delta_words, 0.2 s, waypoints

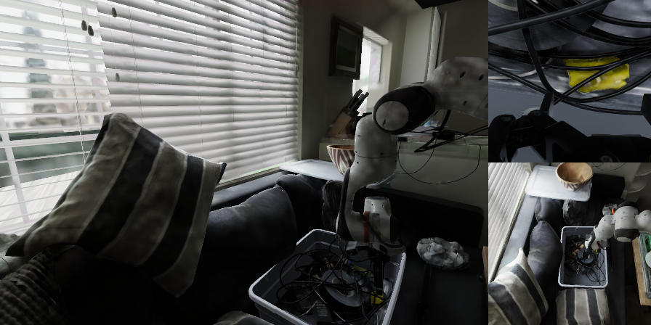R 484 652 766, 8 99 -8, 53 2 85, 87. Camera 392, -1 21 98, 100 3 0

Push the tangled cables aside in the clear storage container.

R right 4 down 19 away 7 tipaway 1 ccw 3 tipright 1 close 1
